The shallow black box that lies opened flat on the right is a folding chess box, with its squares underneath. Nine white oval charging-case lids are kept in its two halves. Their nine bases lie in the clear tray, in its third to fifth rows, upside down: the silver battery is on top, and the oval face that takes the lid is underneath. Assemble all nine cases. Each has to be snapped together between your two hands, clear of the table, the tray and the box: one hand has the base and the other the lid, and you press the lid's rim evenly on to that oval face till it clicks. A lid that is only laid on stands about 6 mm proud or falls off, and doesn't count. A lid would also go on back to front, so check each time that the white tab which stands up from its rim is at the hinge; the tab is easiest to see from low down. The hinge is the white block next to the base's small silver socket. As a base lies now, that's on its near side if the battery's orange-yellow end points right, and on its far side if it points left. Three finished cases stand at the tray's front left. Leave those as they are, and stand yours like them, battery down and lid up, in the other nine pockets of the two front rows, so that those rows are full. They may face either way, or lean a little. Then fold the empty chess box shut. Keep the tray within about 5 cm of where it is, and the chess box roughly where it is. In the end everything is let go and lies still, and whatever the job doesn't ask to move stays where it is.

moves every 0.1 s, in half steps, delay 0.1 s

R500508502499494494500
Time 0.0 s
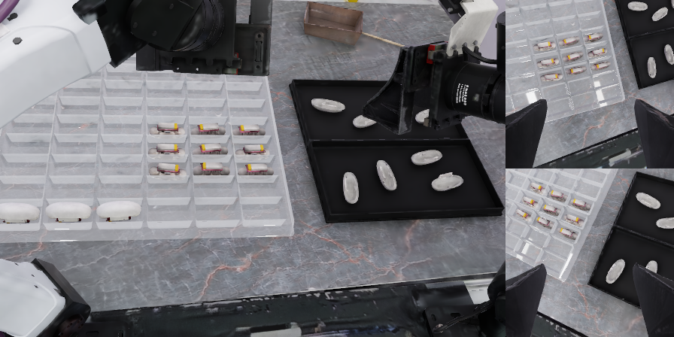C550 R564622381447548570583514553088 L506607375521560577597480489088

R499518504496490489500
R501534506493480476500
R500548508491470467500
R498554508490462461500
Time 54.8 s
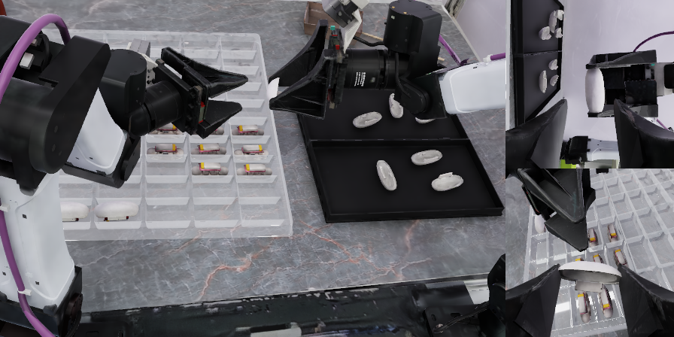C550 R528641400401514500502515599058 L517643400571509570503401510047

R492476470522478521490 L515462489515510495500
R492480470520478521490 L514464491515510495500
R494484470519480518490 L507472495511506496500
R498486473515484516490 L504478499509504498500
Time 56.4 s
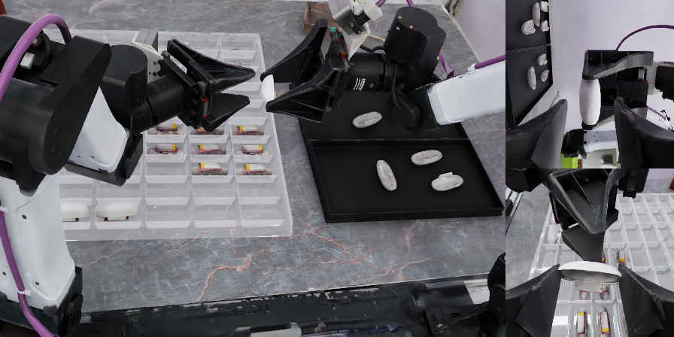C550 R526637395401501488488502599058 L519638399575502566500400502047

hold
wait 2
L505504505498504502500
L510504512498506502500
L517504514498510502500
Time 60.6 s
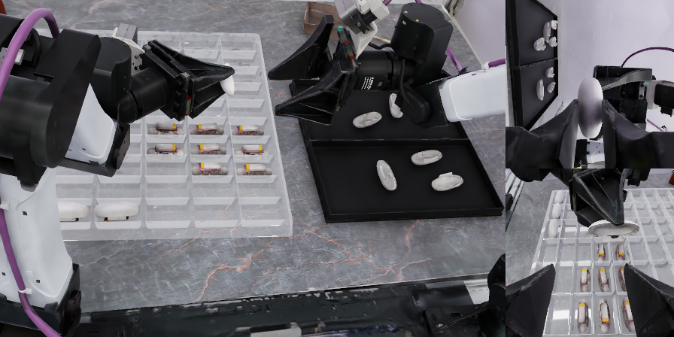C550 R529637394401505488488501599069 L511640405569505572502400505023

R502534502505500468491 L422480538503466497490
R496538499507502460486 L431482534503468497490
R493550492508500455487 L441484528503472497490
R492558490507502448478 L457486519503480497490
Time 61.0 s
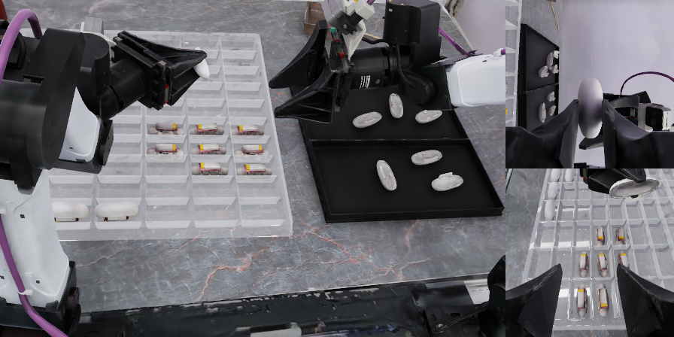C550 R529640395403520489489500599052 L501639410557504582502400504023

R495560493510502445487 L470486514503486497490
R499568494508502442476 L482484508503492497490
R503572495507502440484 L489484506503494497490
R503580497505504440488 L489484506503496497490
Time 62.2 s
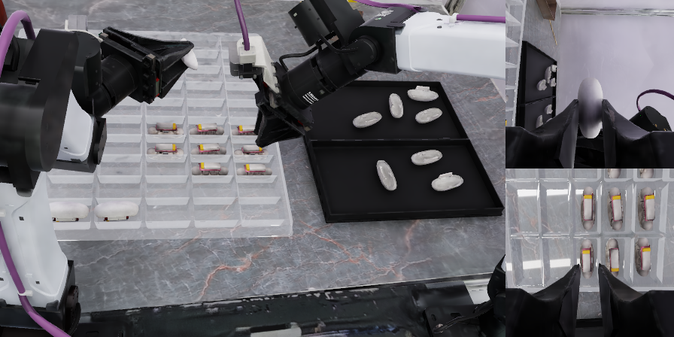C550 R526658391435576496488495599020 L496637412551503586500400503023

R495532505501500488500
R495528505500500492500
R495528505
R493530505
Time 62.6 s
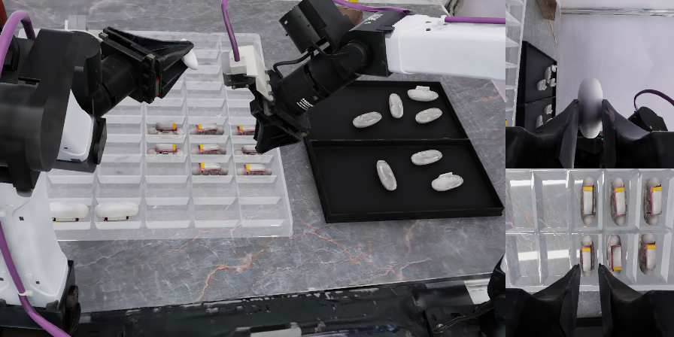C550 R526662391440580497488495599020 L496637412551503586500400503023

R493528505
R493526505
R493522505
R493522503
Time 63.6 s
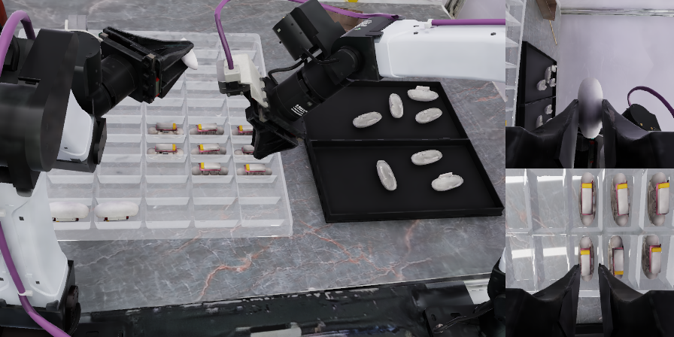C550 R526666391441581496488496599020 L496637412551502586500400503023

hold
hold
hold
hold
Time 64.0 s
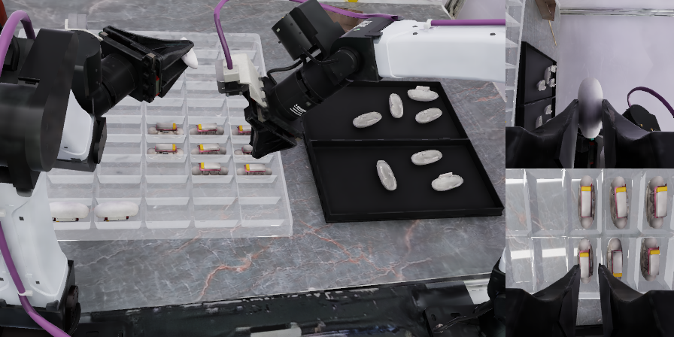C550 R525666391441580496488496599020 L496637412551502586500400503023

hold
R506508499501498496500
R510516500502496492500
R511526498500496492500
R513532497496498489500
R511536494494500489500
R511536494494500489500
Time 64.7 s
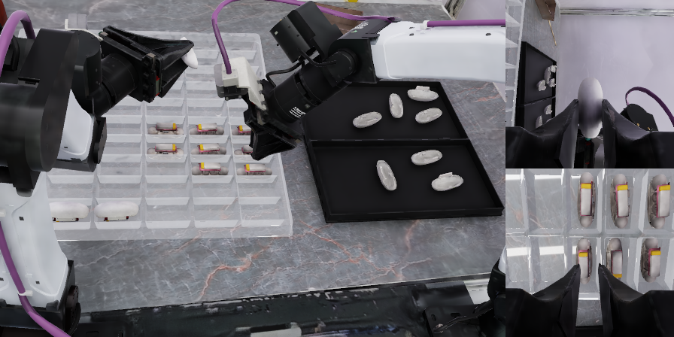C550 R526668392442581496486495599020 L496637412551502586500400503023

R511530494494500490500
R511526494493500492500
R511524494493500492500
R511526494493500492500
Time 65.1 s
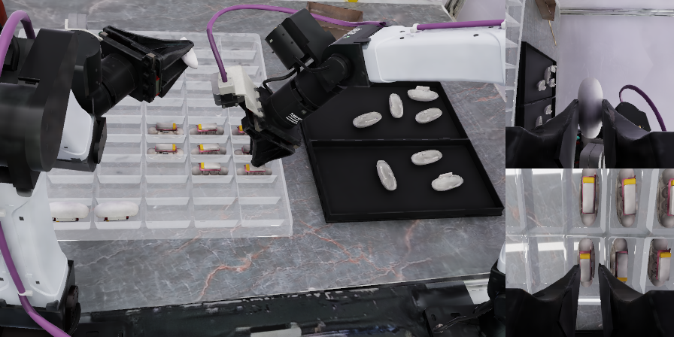C550 R526671391444583494486497599020 L496637412551502586500400503023

R511522494495500493500
R511522494495500493500
R511524494493500492500
R512526492493500492500
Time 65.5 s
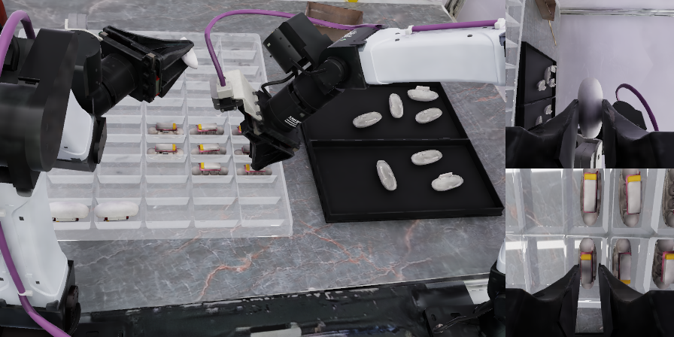C550 R527673391445584493486499599020 L496637412551502586500400503023

R512524492493500492500
R511516494495500493500
R509510496
R509508496
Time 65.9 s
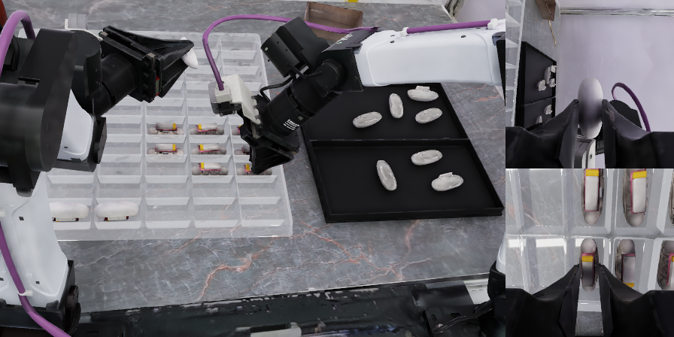C550 R527675391447584492486500599020 L496637412551502586500400503023

R509508496
R509508496
R509508496
R507506497
R504502499
hold
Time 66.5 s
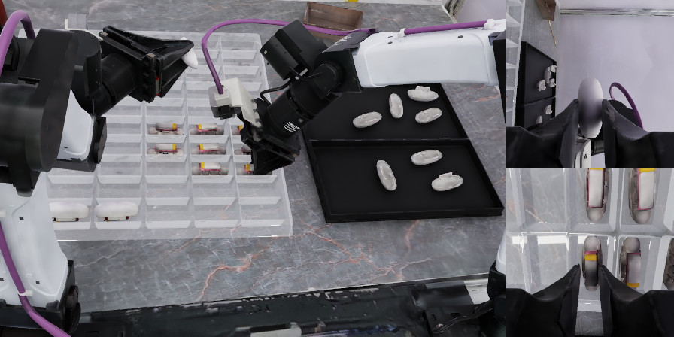C550 R528676390449585491485502599020 L496637412551502586500400503023

hold
R500496502
R498496502
R498496502
R498496502
R498496502
R498496502
R498496502
R497496503
R498496502
hold
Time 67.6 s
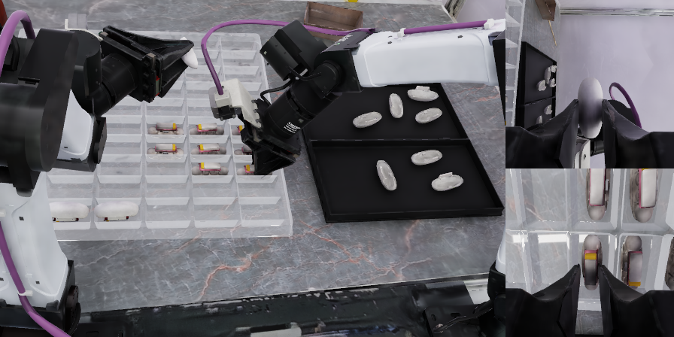C550 R528676390449586491485502599020 L496637412551502586500400502023

hold
hold
R500500500500500502481
R500500500500500502481
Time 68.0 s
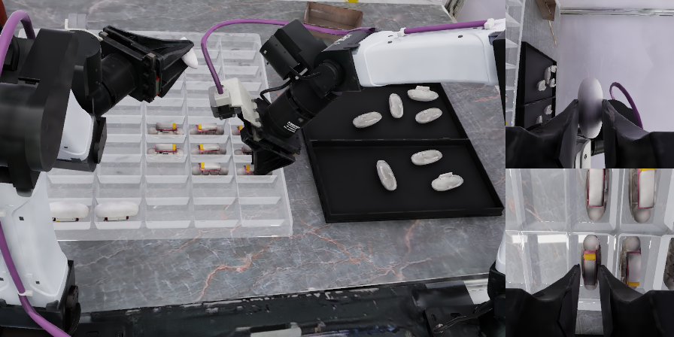C550 R528676390449585491485502599017 L496637412551502586500400502023

R500500500500500502488
R500500500500500502488
R500500500500500502488
R498490502
R495480505
R495462505
R495444505
R498428502
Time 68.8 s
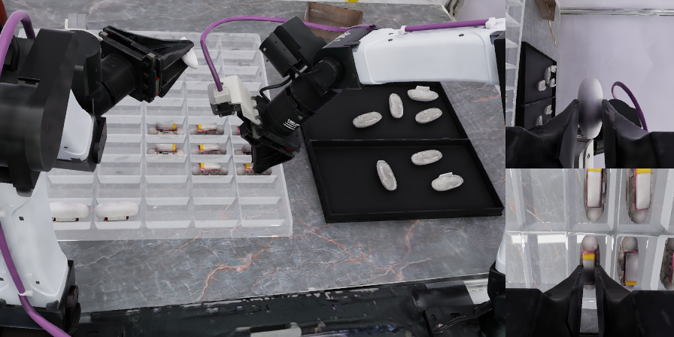C550 R527674391449585491485502599013 L496637412551502586500400502023

R502416498
R503414495495506505490
R505416495490510510490 L500502498
R506412493478518516490
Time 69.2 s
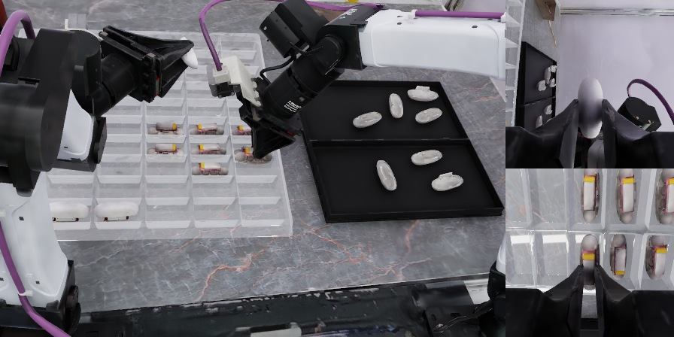C550 R526666391448585491486502599013 L496637412551502586500400502023

R504406493469526522490 L502502498
R505412495463532527490 L503500497
R506420493461534530490 L505502497500502500490
R506434491458534532490 L507502495
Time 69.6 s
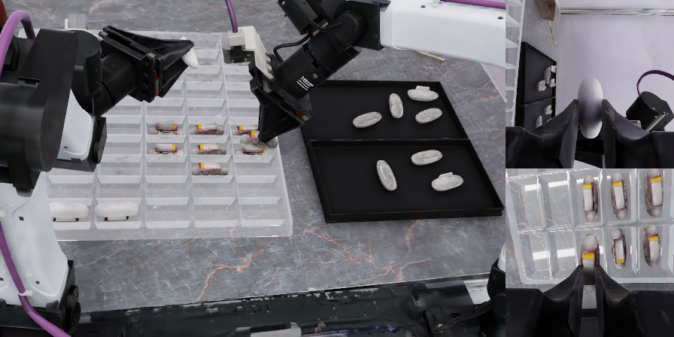C550 R527658392442581489495510599013 L496637412551502586500400502023

R506450491456534533490 L509500496
R506466491456534533490 L511500494498504500490
R506470491456532533490 L512500492
R501464496459532536490 L512500492
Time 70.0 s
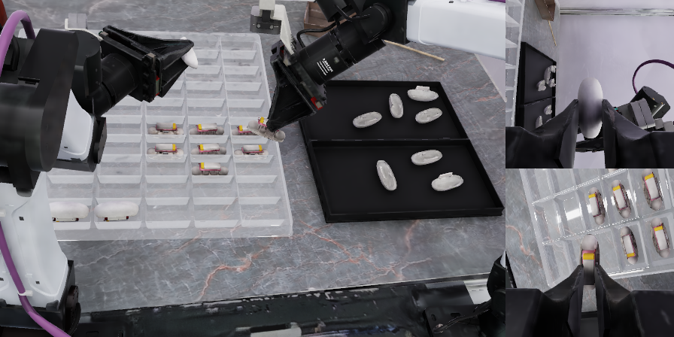C550 R529652393430570487510528595013 L496637412551502586500400502023

R498456500461532539490 L514500491498504500490
R500454502463532539490 L519500490498506500490
R499452504463532539490 L523500487498508500490
R499452504465532539490 L526500485498508500490
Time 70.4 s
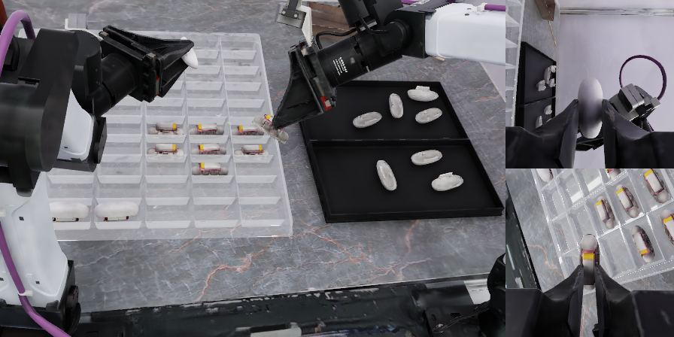C550 R531650393418557488523550583013 L496637412551502586500400502023

R501452506465532539490 L528500484498508500490
R501452506465532539490 L535498481498510500490
R502450511465532539490 L540498478498512500490
R502450511467532540490 L545496473498514500490
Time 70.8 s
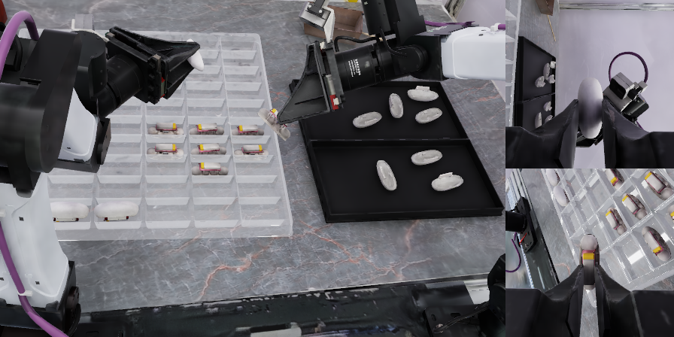C550 R533647393410543495529568567013 L499637411553502585500400502023

R504448511467532540490 L547496471498514500490
R506446511469534540490 L550494470498516500490
R505444513469534538490 L552494468498516500490
R507444514471534539490 L552496466498516500490
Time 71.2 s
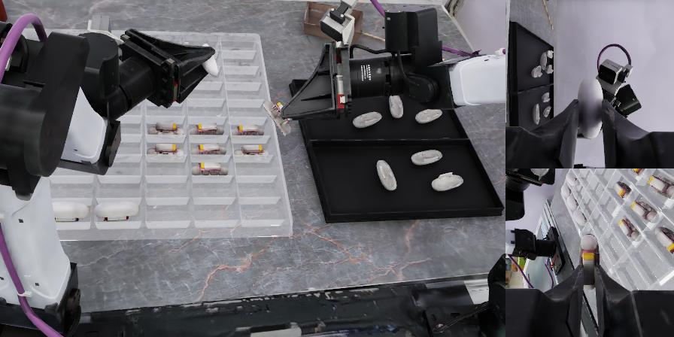C550 R534646394405532503529582550013 L504636409558502582500400502023

R508444518471536539490 L552496466498516500490
R512446521472538537490 L552496466498518500490
R513448523472540537490 L552496466498518500490
R515446526472542537490 L552494466496518499490
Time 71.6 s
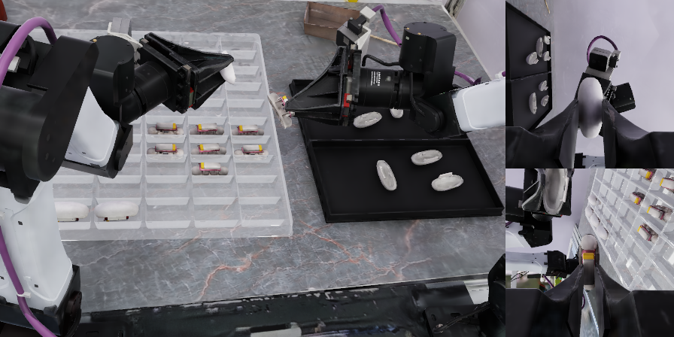C550 R535642394403519514522594527013 L512636405564501577500400501023

R517446526472542535490 L554494467496518499490
R514452521481532529490 L543494472498514500490
R512452519483532529490 L533490479498514500490
R511456517481534529490 L526490483498512500490
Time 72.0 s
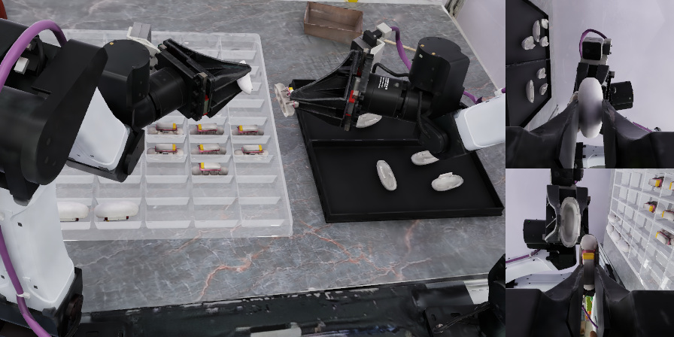C550 R536639396404512525515598510012 L518636402569502573501400502023

R504464509482532525490 L526490483498512500490
R496466501487526522490 L529494480498514500490
R492468498496518518490 L527496481498512500490
R494476499501514513490 L524500483498510500490
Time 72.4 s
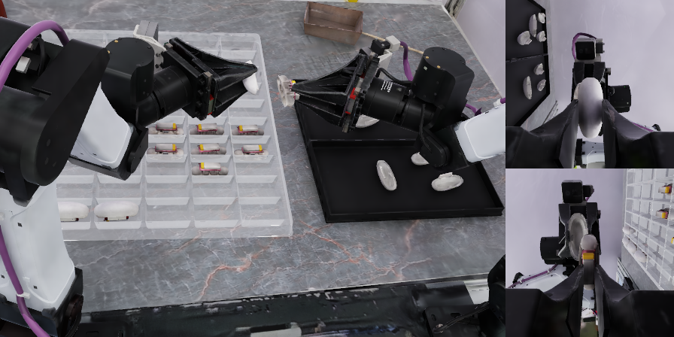C550 R536637397407508536507600498012 L520635401571501570500400502023

R496484499502512509490 L524504485498508500490
R497490497505510507490 L524508485496506499490
R497496495505508507490 L524512485496506499490
R499498496505506507490 L521512488
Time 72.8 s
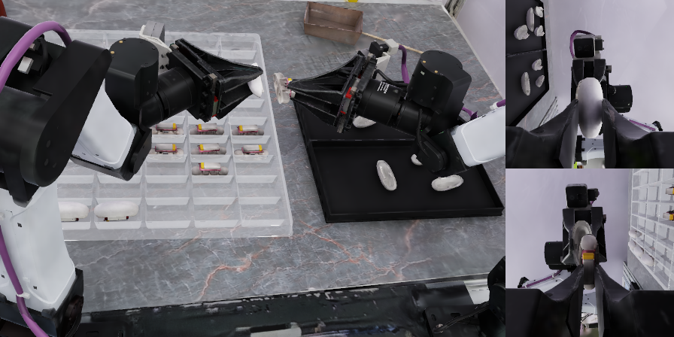C550 R534636397408506539504600496012 L522635400573501568500400501023

R498500498505506505490 L517514489
R498504498503506505490 L514514491
R498506498502506502490 L512512490
R500506498 L512512492
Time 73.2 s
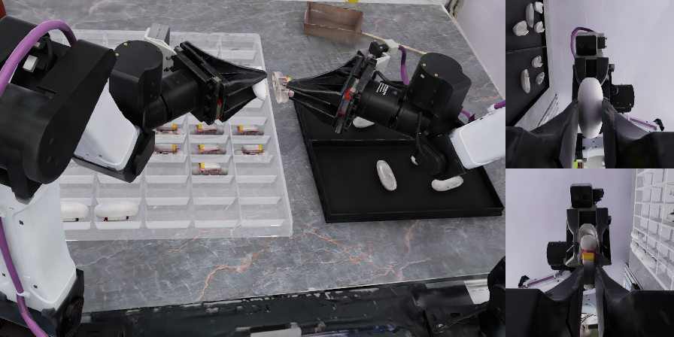C550 R534635396408503540503600498012 L523635399574501567500400501023

R500506500 L510512492
R502506500 L508512491
R502506498 L508510491
R502504498 L508510491
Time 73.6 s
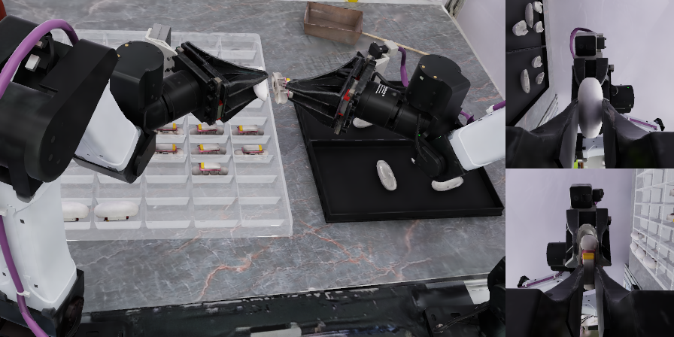C550 R534635396409503541503600498012 L524635399574501567500400501023

L508510493
L503510495
L499510496
L498508498
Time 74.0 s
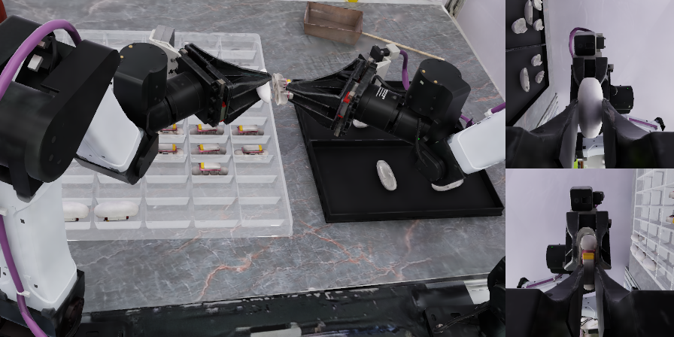C550 R534636396409502542502600498012 L525636399575501566500400501023

L498508498
hold
hold
hold
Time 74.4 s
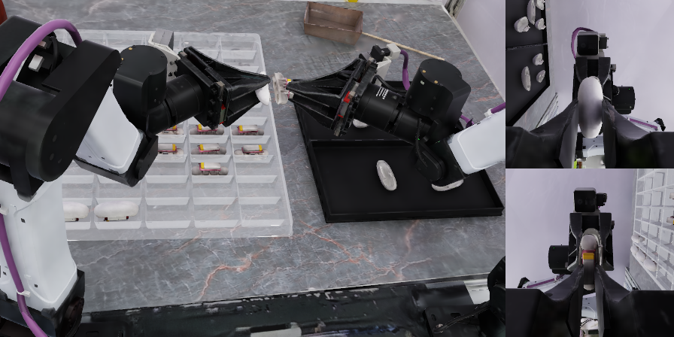C550 R534635396409502542501600498013 L525637398574502567500400503023

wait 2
R498502498 L502498498
R497502497 L505500497
R497502497 L507500497
R496502499 L507500497
R495502497 L507498495
R493502494500498500490 L510498494
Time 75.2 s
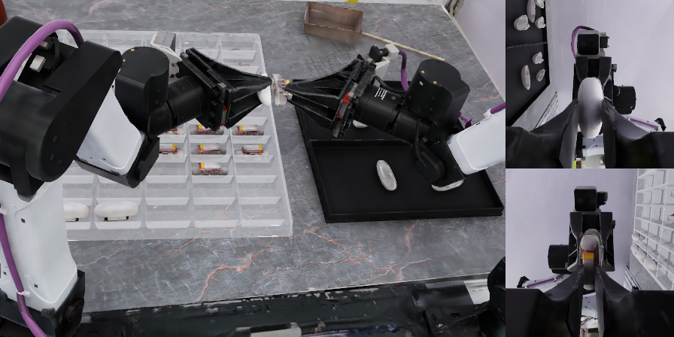C550 R533636395409502542502600498013 L526637398575502566500400503023

R491500492 L512498492502502500490
R491500492500496500490 L514496491502506500490
R485498483500492500490 L522492484502510500490
R481496473502486500490 L528492475502516500490
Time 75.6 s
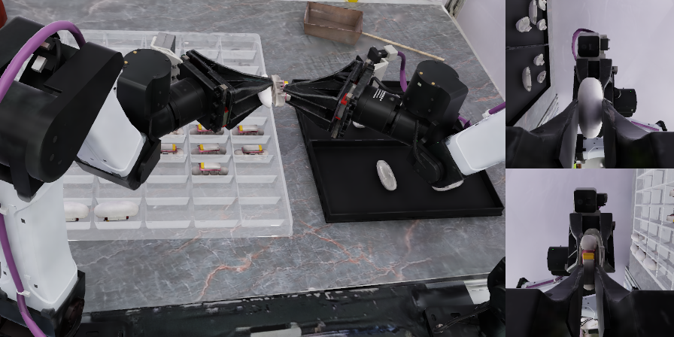C550 R533636395409502542502600498013 L526638398574503568500400503023

R472494459502480500490 L543490462504524499490
R463492445502472502490 L556488449504532499490
R465492445502472502490 L554488448504532499490
R464492447502472500490 L554488450504532499490
R474494462502480500490 L541490464504524499490
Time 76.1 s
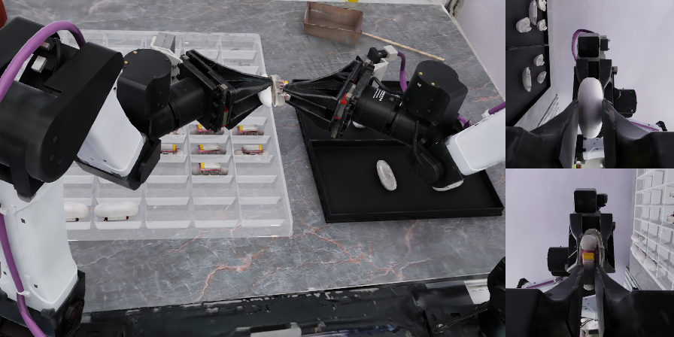C550 R533636395409502542502600498013 L526638398573503568500400503023

R481496473502486500490 L530492474504518499490
R484496478502488500490 L525492477502514500490
R489496485500492500490 L520492484502510500490
R492498490500496500490 L515494489502508500490
R495498495 L510494492502504500490
R498498500500500500490 L505494495
R498500500 L505494497502502500490
R501500504500502500490 L502494498
R503500505 L498496502502498500490
R503500505 L498496502
R503500505 L500496500
R502500502 L500494498502502500490
R502498502 L502494498
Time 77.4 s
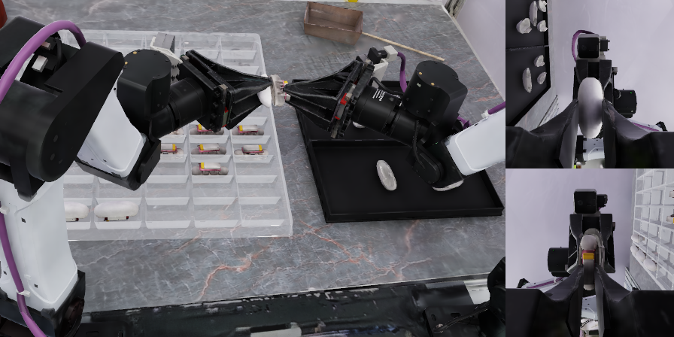C550 R533636395410503542502600498013 L526638398573503568500400503023

R500498500 L503494497
R500498498500498500490 L505494495502504500490
L505494495
L505494495
L503494497
L503494497
L503494497
L503494497
L503494497
L503494497
L503494497
L502494498
L502494498
L502494498
L502494498
L502494498
L502494500
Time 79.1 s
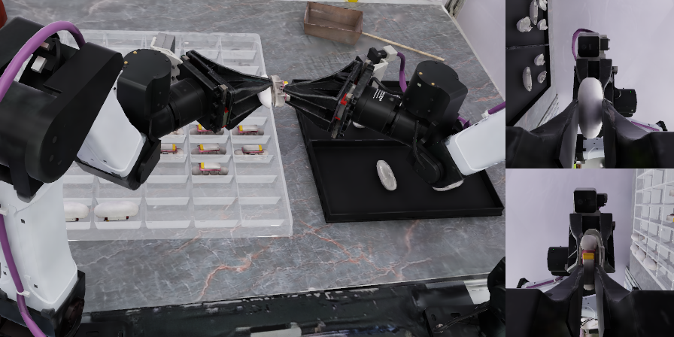C550 R533636395409503542502600498013 L526638398573503568501400504023

L502494500
L502494500
L502494500
L502494500
L502494500
L502494502
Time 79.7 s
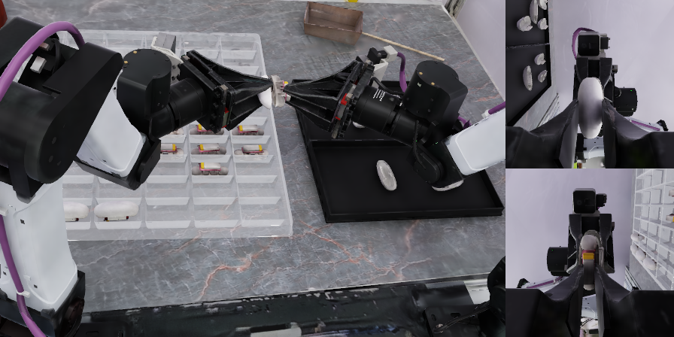C550 R533636395409503542502600497013 L526638398574503567501400504023

L500496502
L500496502
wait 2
R502500502 L497498503
R503500503 L493498503
R509500508 L489498506
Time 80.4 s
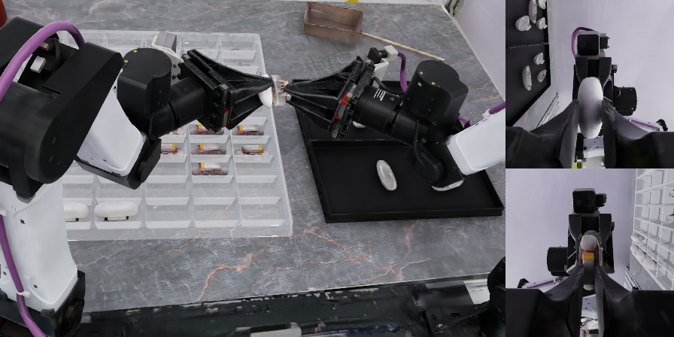C550 R533636395409503542502600497013 L526637398574503567501400503023

R512498511 L482500506
R514496511 L475500511
R515496514 L473502513
R512486509 L472492514500494500490
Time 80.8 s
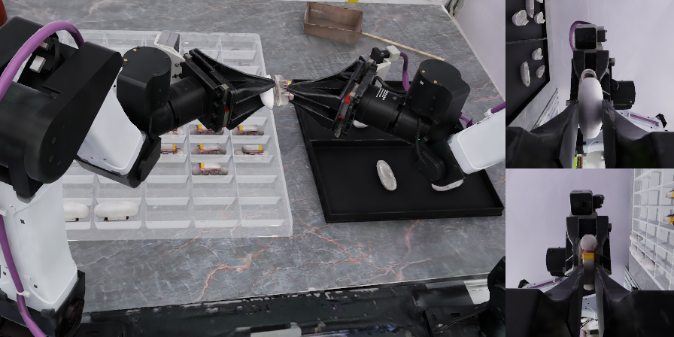C550 R535637396410504543502600496013 L526637397576502565501400503023

R507478506 L479484514500492500490
R503476503 L483486511498494500490
R502476502505498503490 L483498511496492501490
R497484503 L487518512491492502490
